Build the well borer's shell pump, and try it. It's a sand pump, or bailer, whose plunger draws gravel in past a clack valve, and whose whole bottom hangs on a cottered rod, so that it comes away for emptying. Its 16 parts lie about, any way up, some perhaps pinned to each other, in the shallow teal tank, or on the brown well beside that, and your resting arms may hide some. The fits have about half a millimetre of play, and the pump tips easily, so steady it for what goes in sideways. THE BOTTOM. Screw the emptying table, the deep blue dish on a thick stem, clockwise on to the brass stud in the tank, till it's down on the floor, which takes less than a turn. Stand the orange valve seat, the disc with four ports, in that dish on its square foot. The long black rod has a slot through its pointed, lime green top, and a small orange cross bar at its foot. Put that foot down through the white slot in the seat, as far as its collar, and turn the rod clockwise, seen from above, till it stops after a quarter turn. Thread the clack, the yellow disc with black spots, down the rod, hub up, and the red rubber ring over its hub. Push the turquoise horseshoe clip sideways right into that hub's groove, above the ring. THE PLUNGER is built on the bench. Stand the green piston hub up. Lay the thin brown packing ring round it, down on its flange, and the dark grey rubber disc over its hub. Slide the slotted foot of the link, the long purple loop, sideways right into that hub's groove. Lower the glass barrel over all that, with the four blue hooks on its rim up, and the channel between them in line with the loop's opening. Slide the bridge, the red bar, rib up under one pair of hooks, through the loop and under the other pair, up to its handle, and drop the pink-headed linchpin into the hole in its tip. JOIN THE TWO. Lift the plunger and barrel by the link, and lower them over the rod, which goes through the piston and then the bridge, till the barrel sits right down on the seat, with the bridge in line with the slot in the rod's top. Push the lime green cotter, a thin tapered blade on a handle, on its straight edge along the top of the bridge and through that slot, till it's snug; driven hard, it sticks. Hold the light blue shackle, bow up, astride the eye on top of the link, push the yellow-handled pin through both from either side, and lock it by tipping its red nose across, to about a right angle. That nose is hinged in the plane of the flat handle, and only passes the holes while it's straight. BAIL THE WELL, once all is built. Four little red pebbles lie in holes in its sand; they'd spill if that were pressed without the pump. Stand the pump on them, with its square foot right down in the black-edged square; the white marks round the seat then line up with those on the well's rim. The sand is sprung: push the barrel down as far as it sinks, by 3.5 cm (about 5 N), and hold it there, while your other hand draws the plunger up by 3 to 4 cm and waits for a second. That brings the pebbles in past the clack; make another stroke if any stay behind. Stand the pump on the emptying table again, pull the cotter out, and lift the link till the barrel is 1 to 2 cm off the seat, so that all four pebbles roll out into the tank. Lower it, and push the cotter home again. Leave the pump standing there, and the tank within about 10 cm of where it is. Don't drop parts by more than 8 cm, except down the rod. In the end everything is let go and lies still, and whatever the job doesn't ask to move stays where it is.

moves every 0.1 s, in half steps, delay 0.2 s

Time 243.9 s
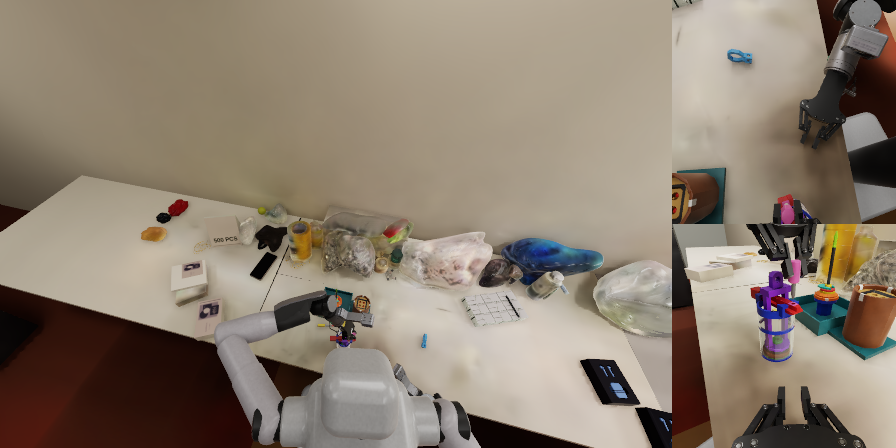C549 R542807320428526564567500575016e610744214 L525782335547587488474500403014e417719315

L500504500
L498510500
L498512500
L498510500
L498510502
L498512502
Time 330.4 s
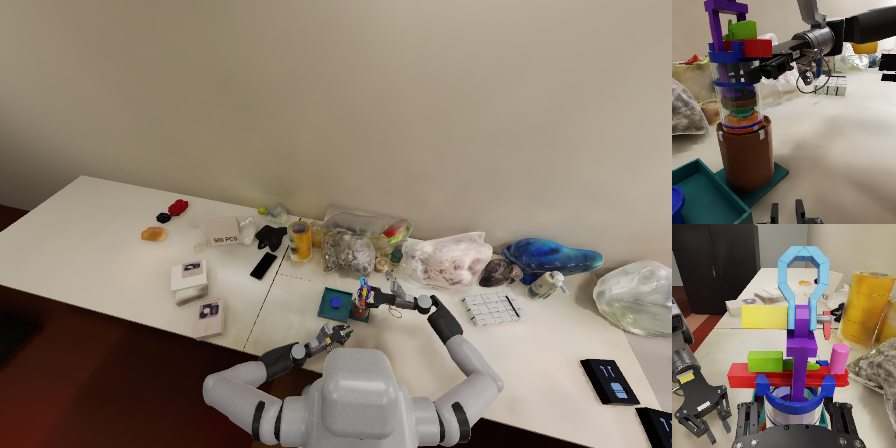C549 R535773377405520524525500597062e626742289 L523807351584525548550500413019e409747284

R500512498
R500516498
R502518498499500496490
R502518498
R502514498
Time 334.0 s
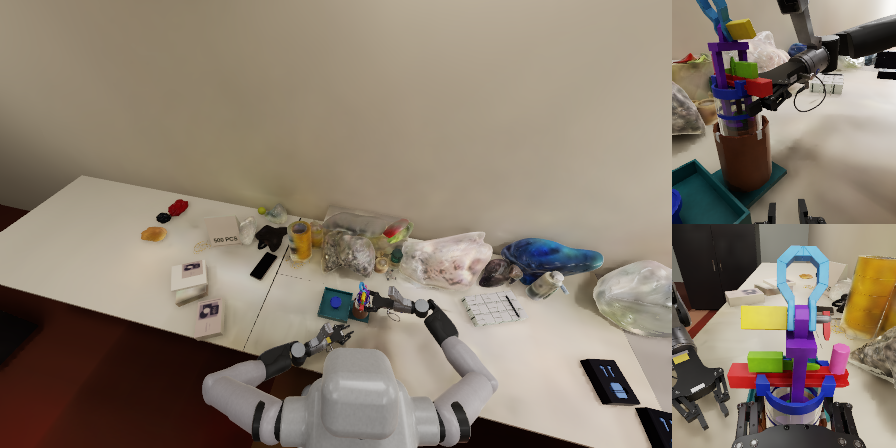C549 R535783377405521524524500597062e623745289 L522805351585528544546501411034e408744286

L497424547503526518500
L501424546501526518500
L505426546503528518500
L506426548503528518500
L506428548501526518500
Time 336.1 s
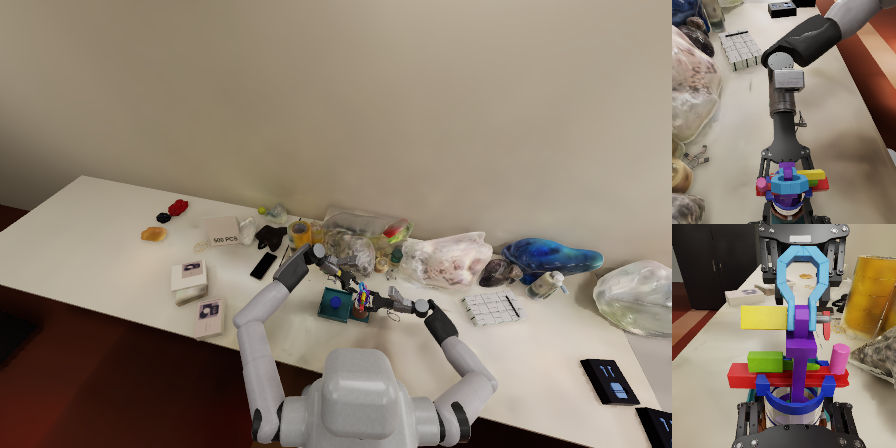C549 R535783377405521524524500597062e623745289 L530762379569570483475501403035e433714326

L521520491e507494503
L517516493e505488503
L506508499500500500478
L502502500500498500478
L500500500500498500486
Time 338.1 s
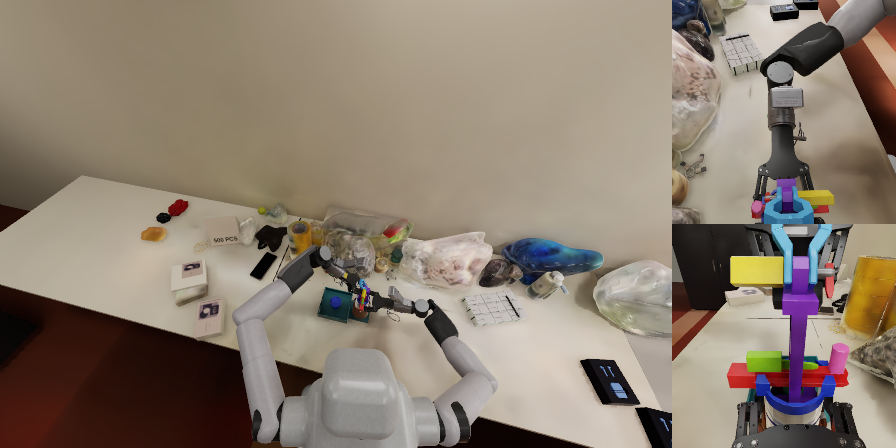C549 R535783377405521524524500597062e623745289 L534759376569570483475500403022e434709327

L502494500
L502494502
L502494500
hold
hold
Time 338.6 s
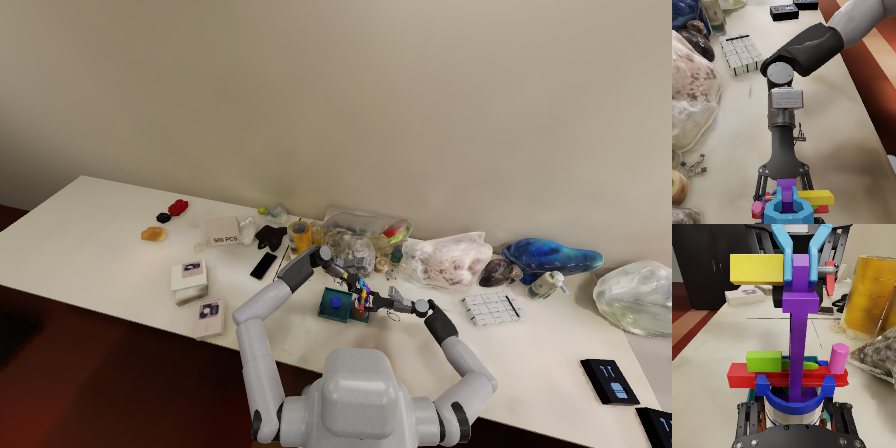C549 R535783377405521524524500597062e623745289 L534758376569570483475500403022e434709327

hold
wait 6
L498516502
L498532502
L498544500
L500544498
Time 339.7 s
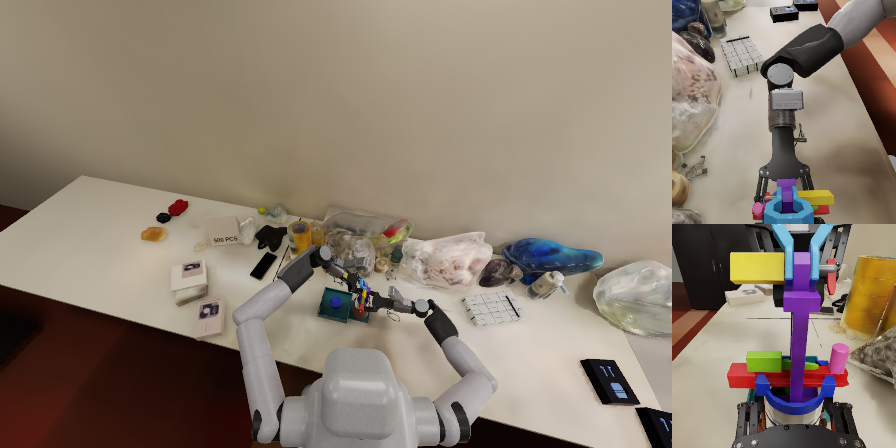C549 R535783377405521524524500597062e623745289 L534760377570570483475501403022e434710327

L500534498
L500526498
L500514498500500500514e502494502
L500508500500500500514e502490502
L496506501500502502510
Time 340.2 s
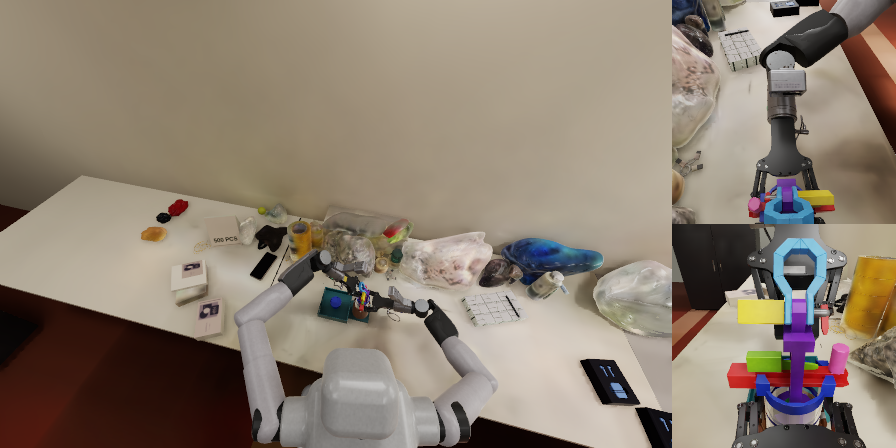C549 R535783377405521524524500597062e623745289 L535766376570569483476501403025e434712327

L496506501
L498506500
L498506498
L500506498
L486492502
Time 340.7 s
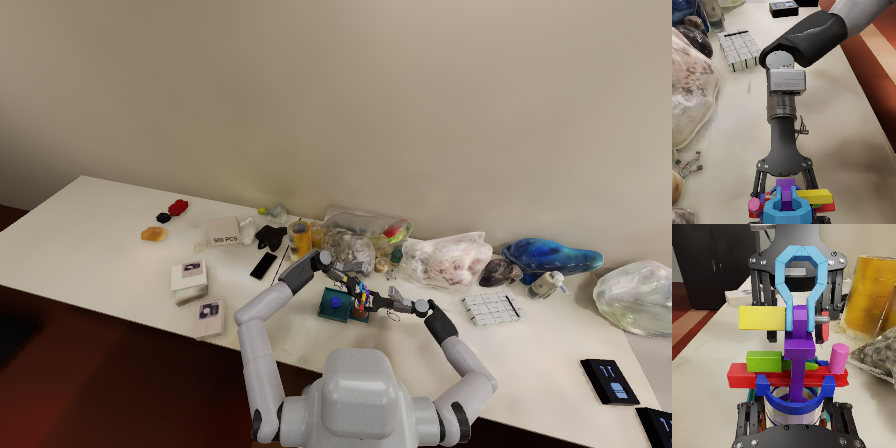C549 R535783377405521524524500597062e623745289 L534766376570570482475501403035e434711327

L473478506
L458458513
L452446516
L469464511
L489486508
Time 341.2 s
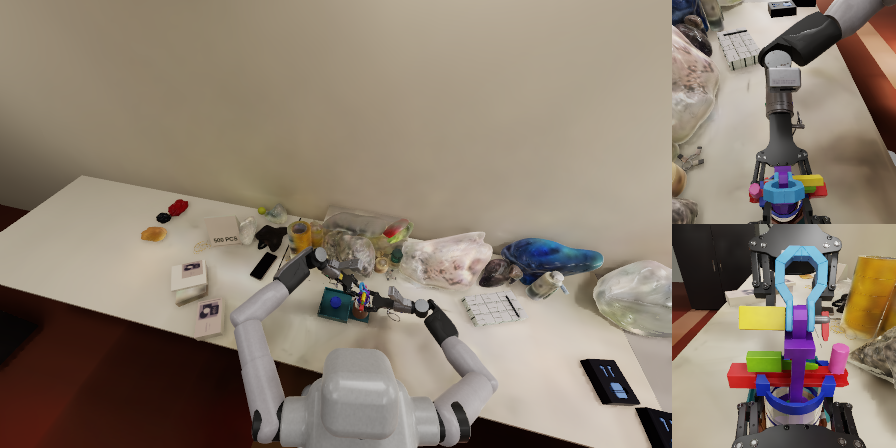C549 R535783377405521524524500597062e623745289 L527760378569570481474500403035e431709326

hold
hold
L484514503498492502500
L470530503499486504500
R500492500 L454546501499480504500
R500482500 L448552502499478504500
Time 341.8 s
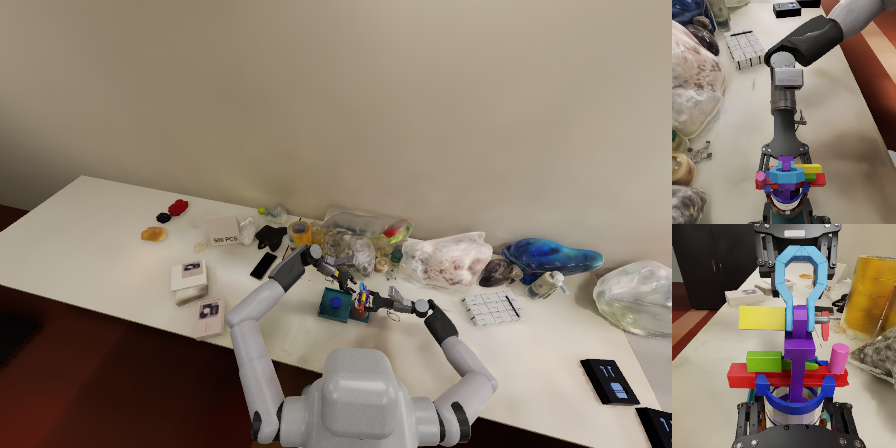C549 R535783377405521524524500597062e624745289 L523761380569571486480500402035e427708324

R500472500 L449552500497480507500
R498466500 L451552500497480507500
R498464500 L450554502499478504500
R498464500 L449552500497478505500
R498464500 L449552498497478507500
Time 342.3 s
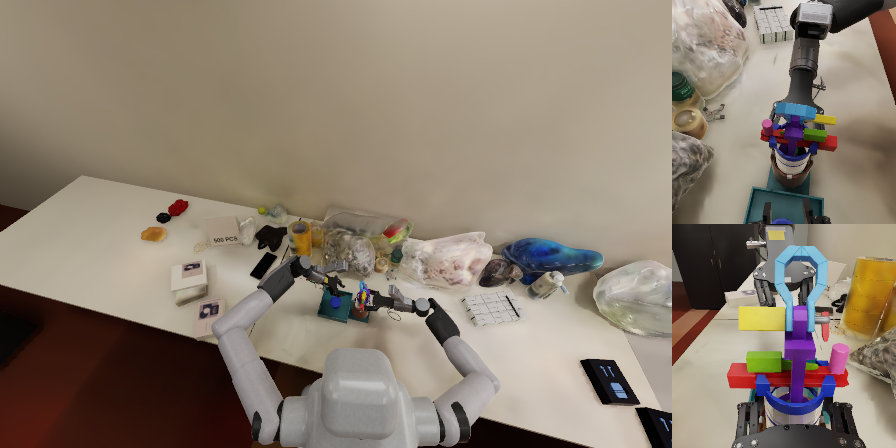C549 R535780377406523524525500597062e625744289 L511773381568574500500500400035e418711317

R498464500 L449552500499478506500
R498464500 L451552500497480505500
R498460500 L451552500497480505500
R498458500 L448554502497478507500
R498454502 L449554498497478505500
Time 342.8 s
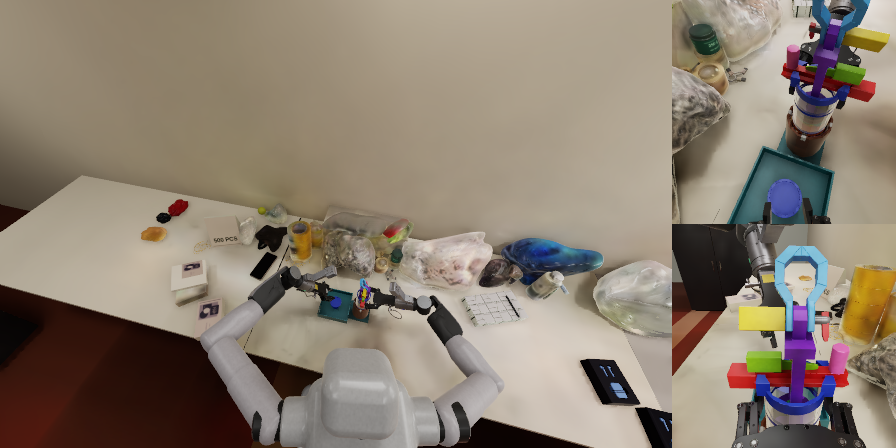C549 R535774377406523524525501597062e627742288 L498785383563577512519499402035e411715310

R486450504505506507490 L451552498497478505500
R475452506507512507490 L449554500497478507500
R469460499505510505490 L451550500499480506500
R463462498505516505490 L451552500499480504500
R456460501505522507490 L449556500497478505500
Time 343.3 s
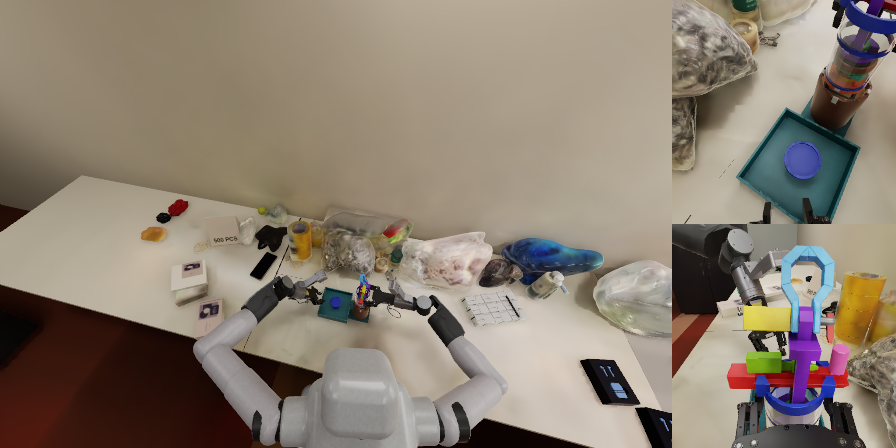C549 R532769378408523531532500595062e628741286 L486798385556580523538500408035e407718305

R451462496505520507490 L449552500497478505500
R439476502503526508490e482534487 L469530499499488504500
R429486509503532508490e466552491 L489510498
R422502506504530510490
R426512508503526508490
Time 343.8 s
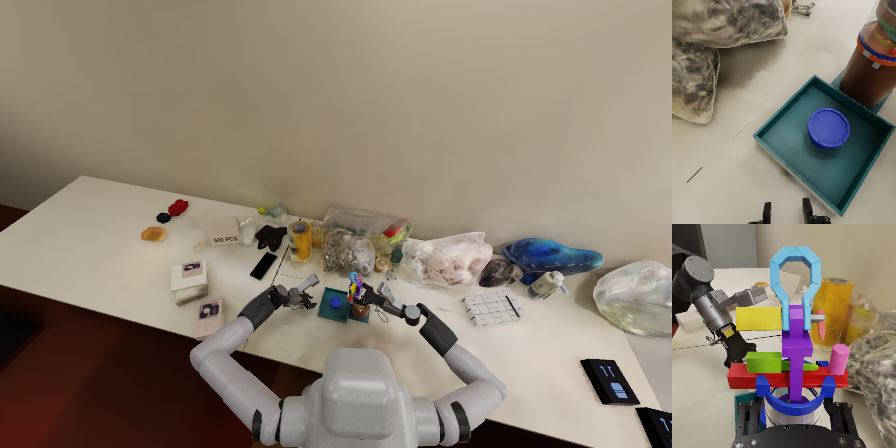C549 R522768381419521555556499583062e626746283 L477807385550582529550500413035e405721301

R439514502499518506490
R448510502499514506490
R457512507501516506490
R460514504501514504490
R466508503501510504490
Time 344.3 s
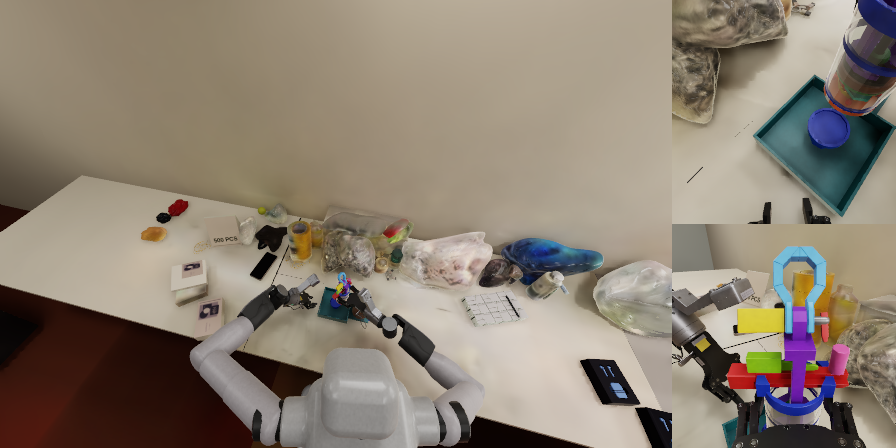C549 R510776385433520571572500569062e615757283 L477807385550582529550500413035e405721301

R472500504501506506490
R478496503503504506490
R484492503
R488492502503502504490
R492494501
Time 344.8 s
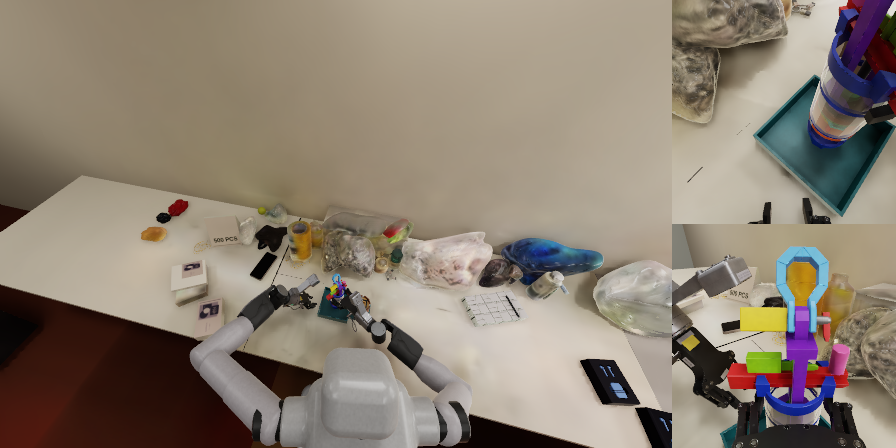C549 R505782385437521575577501564062e609762283 L477807385550582529550500413035e405721301

R492494501
R492494501
R490490502
R490486500
R492484499
